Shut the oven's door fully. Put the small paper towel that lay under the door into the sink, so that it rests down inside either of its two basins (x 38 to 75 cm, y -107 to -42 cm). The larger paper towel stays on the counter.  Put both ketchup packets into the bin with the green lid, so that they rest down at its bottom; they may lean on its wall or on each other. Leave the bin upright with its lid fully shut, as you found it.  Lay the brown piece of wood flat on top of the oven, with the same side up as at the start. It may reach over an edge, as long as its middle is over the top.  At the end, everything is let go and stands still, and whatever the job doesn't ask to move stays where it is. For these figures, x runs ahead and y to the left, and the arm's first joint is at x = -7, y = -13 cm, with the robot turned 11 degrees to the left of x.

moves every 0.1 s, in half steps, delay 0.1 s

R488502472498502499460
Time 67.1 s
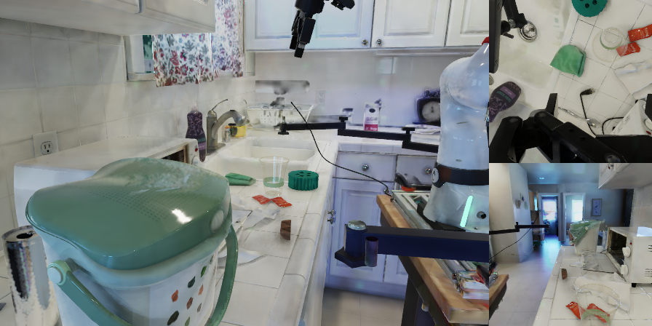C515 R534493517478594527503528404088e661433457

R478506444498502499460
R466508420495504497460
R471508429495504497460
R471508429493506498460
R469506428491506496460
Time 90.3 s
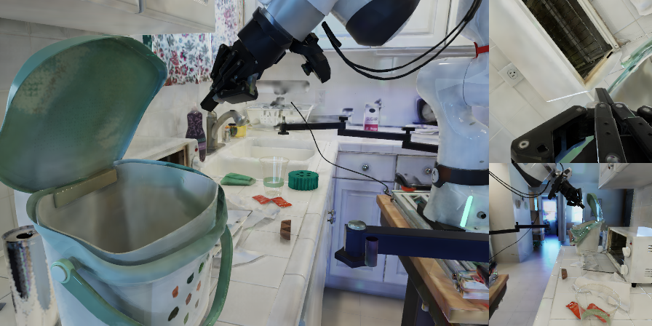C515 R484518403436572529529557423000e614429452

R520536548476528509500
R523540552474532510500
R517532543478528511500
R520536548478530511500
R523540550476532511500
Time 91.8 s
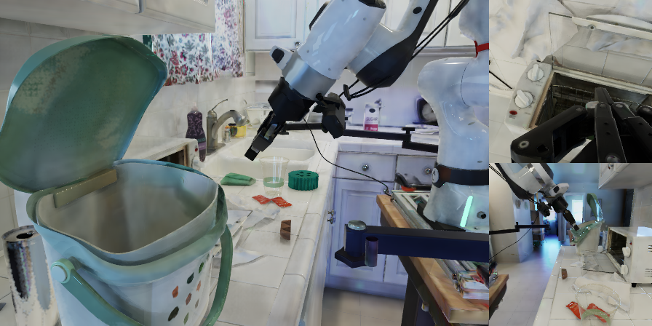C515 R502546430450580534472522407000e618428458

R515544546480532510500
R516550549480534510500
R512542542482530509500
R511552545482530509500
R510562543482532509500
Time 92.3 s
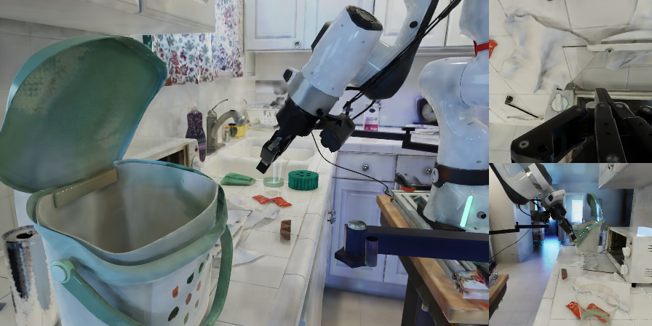C515 R508555439455582535453511413000e617428459

R510568541484530509500
R501582533487524506500
R492592521491516505500
R484598515493512504500
R474604510495508504500
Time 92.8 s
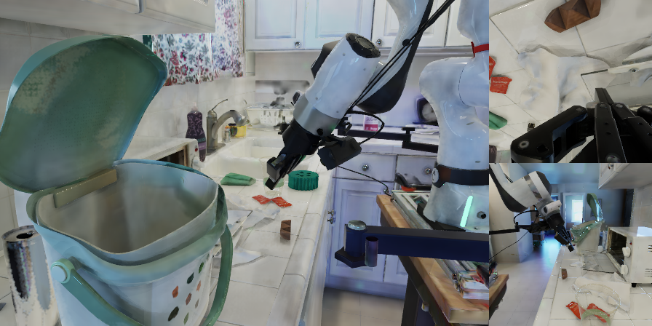C515 R514567445458584534439502421000e612429457

R460604507
R450600506
R444596508
R434578511
R429560512
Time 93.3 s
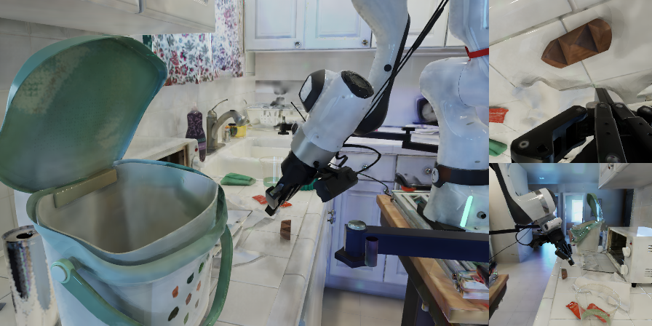C515 R513583447459584534437501422000e598434451

R427536513
R429518512
R440488509
R452466508
R457440508
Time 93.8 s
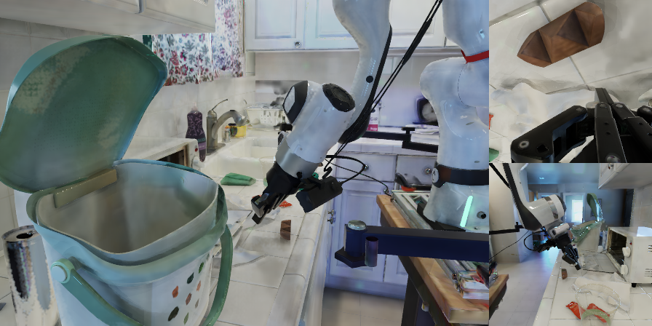C515 R505587448459584535436501423000e590438449

R457418510
R446396516
R433380521501496504500
R419374530504496505500
R419384536506498505500
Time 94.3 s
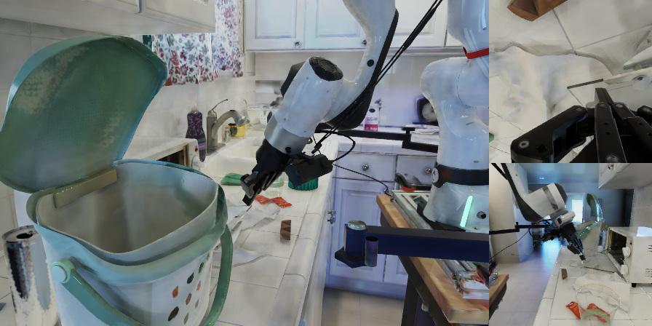C515 R499574449459585532437499422000e597434452

R418396534507498502500
R415406531507498502500
R457426504507498504500
R501442481510496505500
R539454462510494505500
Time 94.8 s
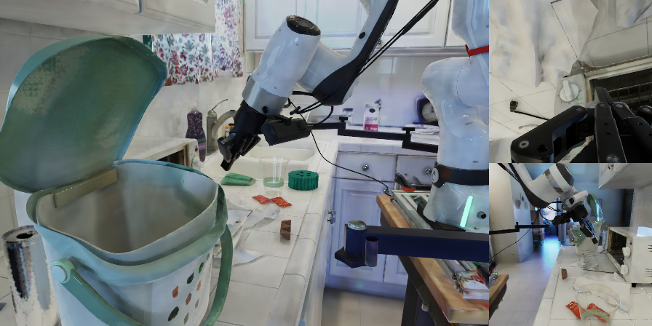C515 R488556452456584532438498421000e604431456

R544466464510496505500
R554464464509496508500
R559462466509498510500
R562460463510496512500
R554462470509498510500
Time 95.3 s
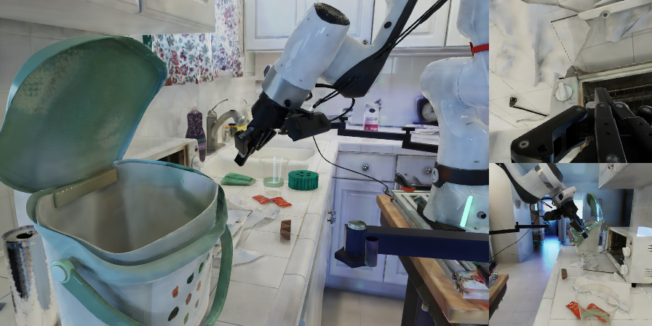C515 R497551443454582533442500419000e613429458

R547462474507498510500
R538466479507500510500
R530468483507500510500
R525472485507500508500
R519476488505500509500
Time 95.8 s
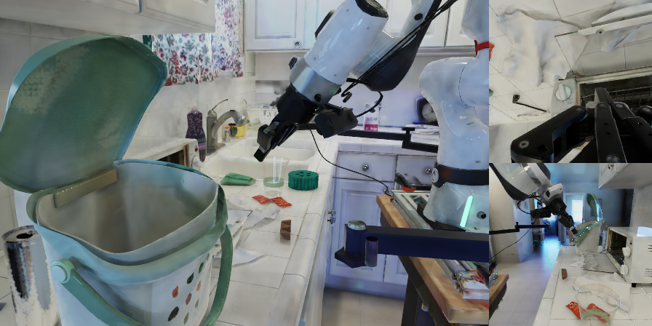C515 R507547437451580534444500417000e623427460

R512478490505500509500
R508480493504502507500
R505480494504502507500
R504480493504502507500
R504480493504502507500
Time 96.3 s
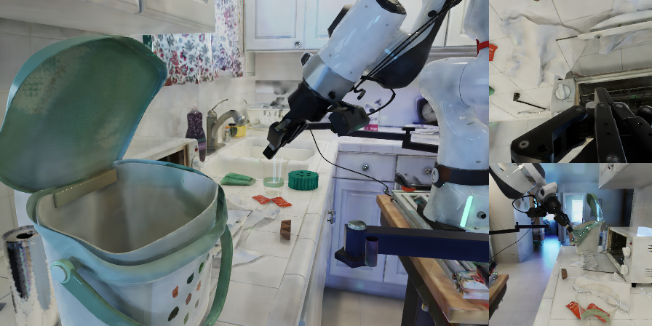C515 R511545434449579534445500417000e627427462

R503482495504502507500
R499484496504502507500
R494486500504502505500
R492488500502502506500
R490488503502504506500
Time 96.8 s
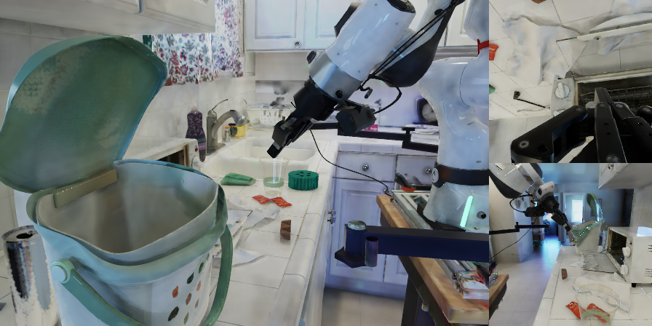C515 R513544433448578534446501416000e629427463

R488490503502504506500
R490490501504502505500
R489492499
R489494499
R489496499
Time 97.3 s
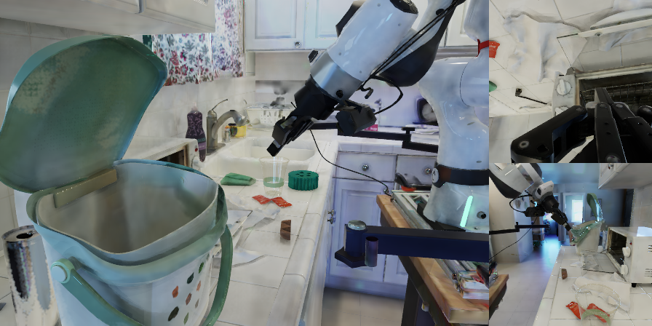C515 R513543433447577536444500417000e629427463

R492498500
R494502500
R498504501
R498506501
R499506498
R499504498
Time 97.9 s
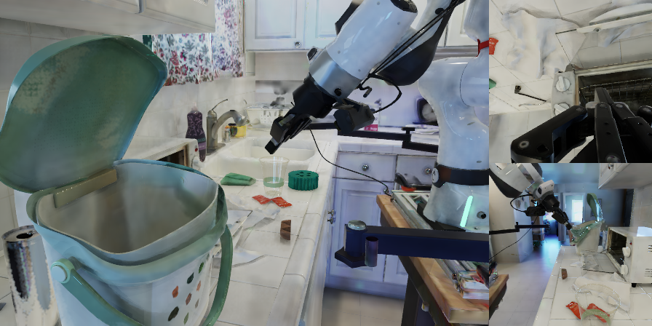C515 R512542434446576536444500417000e629427463

R499504498
hold
hold
hold
hold
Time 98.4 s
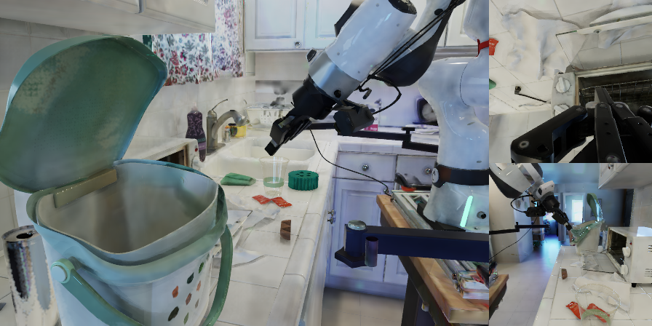C515 R512543433447576536444501417000e628427462

hold
R497510505496514499540
R496522507491530498540
R495534512489542497540
R495542510488548493537
R496548507488550493527
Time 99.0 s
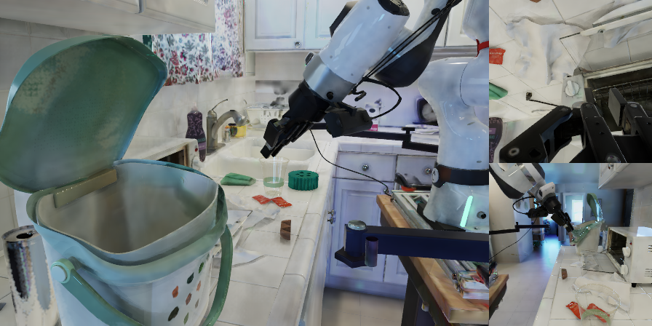C515 R511545435451578540434497425027e625427461

R495548506488550493518
R499550502488550495508
R501550502490552495500
R504550501490552495500
R508552498490552495500
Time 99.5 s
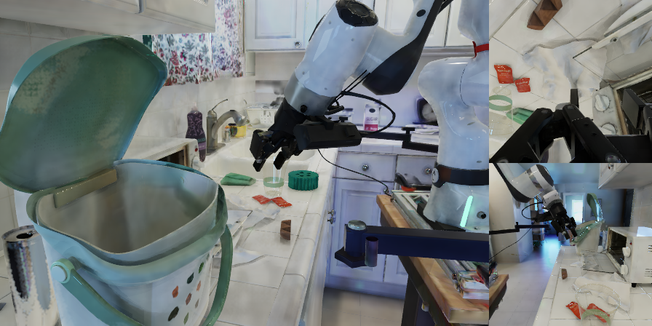C515 R511553438467582547414495449050e615429455

R511552495490552495500
R513552494492552494500
R516554491493554492500
R518554489493554492500
R519552486494550493500
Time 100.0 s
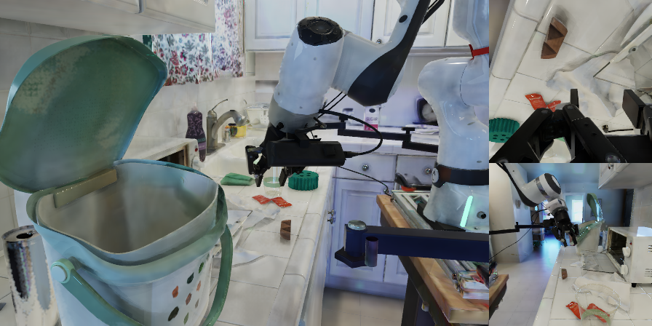C515 R513563438485585551402495479050e605432449

R518546484494544493500
R518540484496538495500
R515524487496526495500
R513518488496522495500
R515514487496522495500
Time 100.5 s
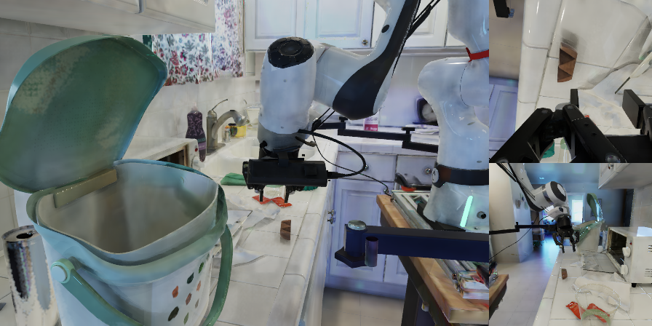C515 R515571437499586552400497502050e597436444

R515514487496522495500
R515516487496522495500
R515518487496520495500
R515518487496520495500
R514512490496514495500
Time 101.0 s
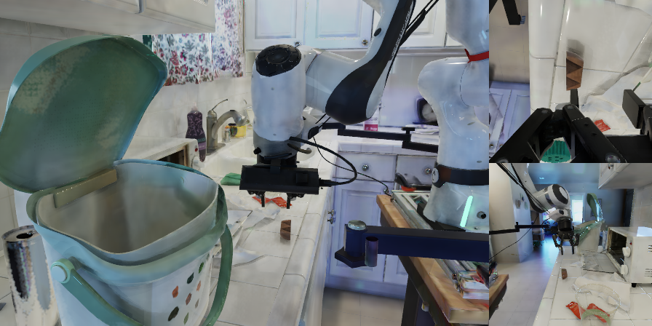C515 R517574436505586551401498513050e594438442

R510506491497510497500
R510500491497508497500
R510498491495506497500
R510496491495506497500
R510496493495506497500
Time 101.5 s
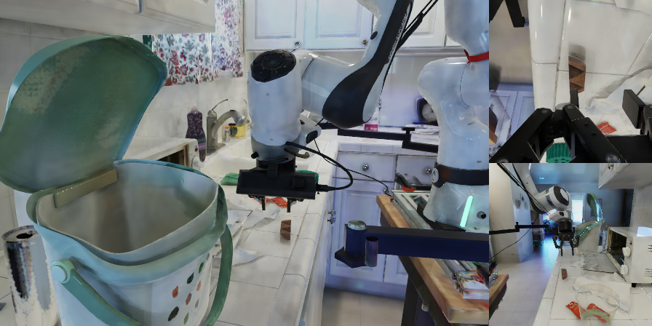C515 R517575436508586551401499517050e592439442

R508496493
R505496496
R504496499
R502496499
R502496501
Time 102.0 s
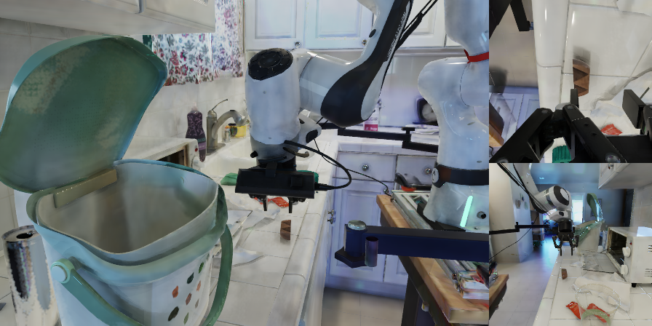C515 R518575435510586549402500520050e593439442

R502496501
hold
hold
hold
hold
hold
